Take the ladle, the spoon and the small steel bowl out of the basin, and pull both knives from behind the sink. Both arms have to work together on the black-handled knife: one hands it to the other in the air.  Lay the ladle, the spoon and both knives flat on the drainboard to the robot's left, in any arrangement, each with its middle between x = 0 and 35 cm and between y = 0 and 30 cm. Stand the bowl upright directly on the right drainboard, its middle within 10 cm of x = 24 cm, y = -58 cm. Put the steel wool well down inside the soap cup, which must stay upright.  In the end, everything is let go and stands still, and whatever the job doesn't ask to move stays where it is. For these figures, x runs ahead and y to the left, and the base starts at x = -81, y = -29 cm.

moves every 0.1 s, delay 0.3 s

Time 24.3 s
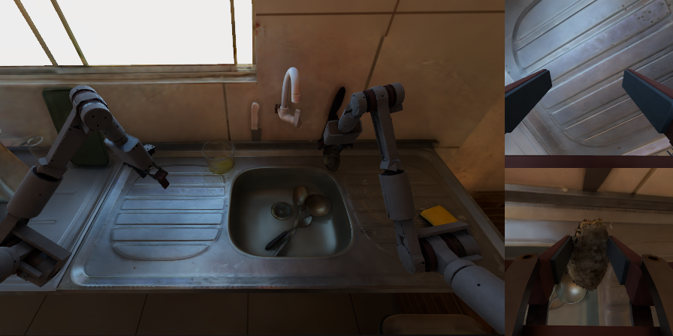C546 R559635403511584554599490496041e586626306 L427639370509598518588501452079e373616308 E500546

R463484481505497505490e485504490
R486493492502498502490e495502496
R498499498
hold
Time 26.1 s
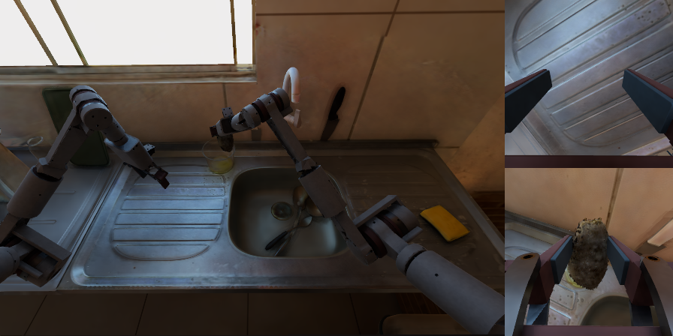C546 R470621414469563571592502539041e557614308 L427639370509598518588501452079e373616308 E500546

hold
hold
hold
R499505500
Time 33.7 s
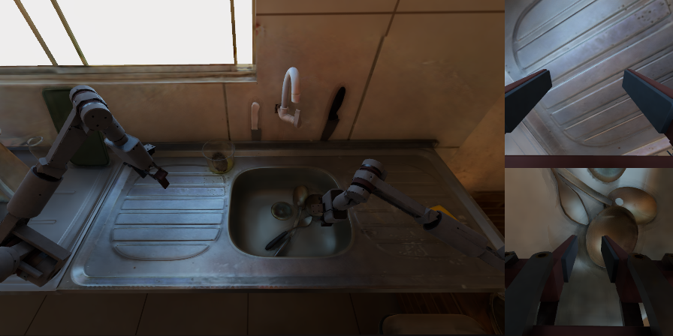C546 R557681368499590543500457590029e635623297 L427639370509598518588501452079e373616308 E500546

R500505499
R500504501
R500502500500500500471e494506496
R500500500500500500471e495506496
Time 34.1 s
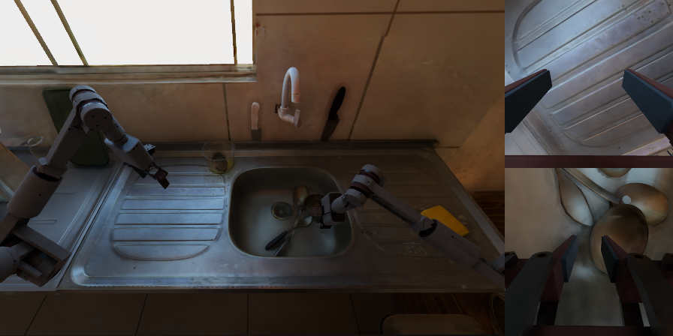C546 R557685368500590543500457590029e633627294 L427639370509598518588501452079e373616308 E500546

R499501499500500500483
R500500500500500500495
R500500500499500500495
R500500500500500500495
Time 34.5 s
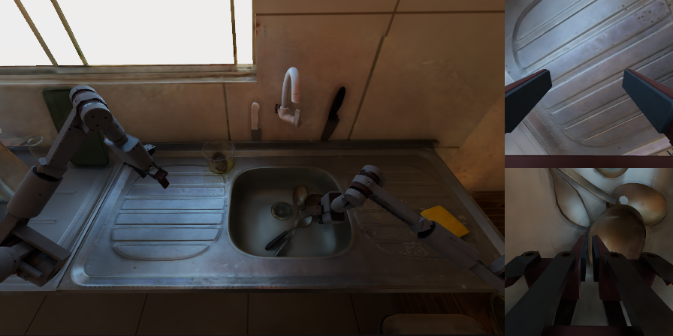C546 R557685369499590544500456590006e632629293 L427639370509598518588501452079e373616308 E500546

R500494500
R500488499
R499486500
R499485501
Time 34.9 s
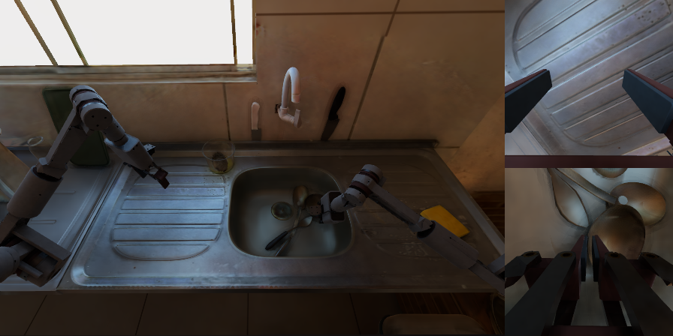C546 R557685369499590543500457590006e632629293 L427639370509598518588501452079e373616308 E500546

R500485501
R500485502
R500491501
R500497501e496502499
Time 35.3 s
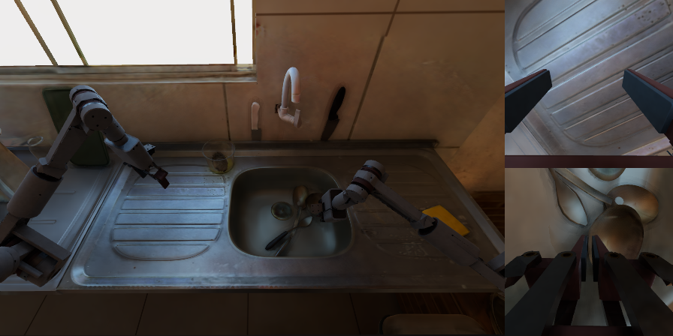C546 R557680368500590543500457590005e632628294 L427639370509598518588501452079e373616308 E500546

Re496503499
hold
hold
hold
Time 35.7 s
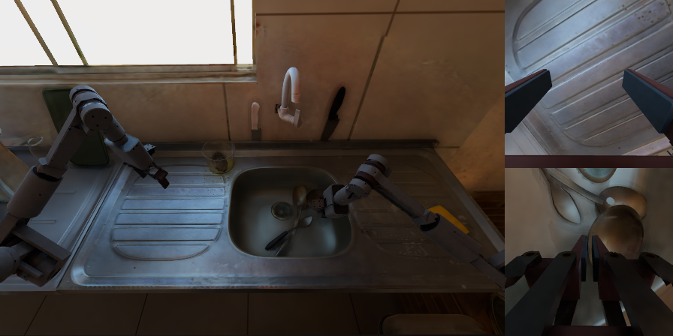C546 R557676369500590544500456590005e632627295 L427639370509598518588501452079e373616308 E500546

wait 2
R485472512505495505496e501494506
R459417529515486513496e505483515
R458405528518485514496e507481516
R482452512510493506496e505490507
R498491502
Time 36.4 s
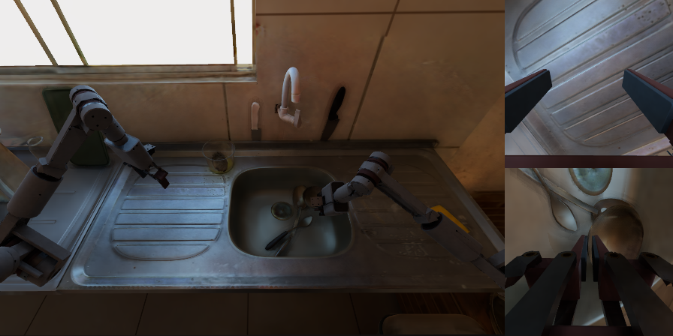C546 R548661374487585551495448586005e632625297 L427639370509598518588501452079e373616308 E500546

hold
hold
hold
R520501501498502499496e509498496
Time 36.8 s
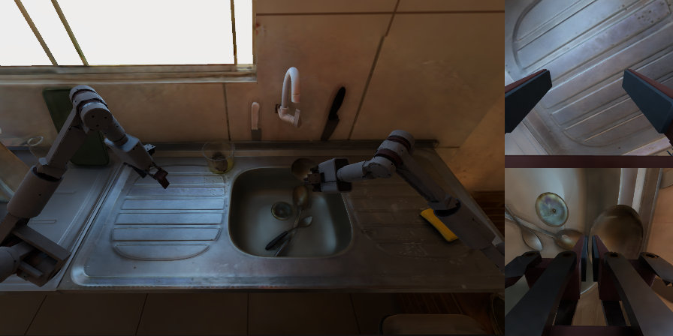C546 R543648378478579557493440580005e634621300 L427639370509598518588501452079e373616308 E500546

R566501503494506495496e529493486
R613498500490510491496e548486475
R632492490489511491496e557481467
R622486483490510492496e552480466
R578488485494507495496e532485477
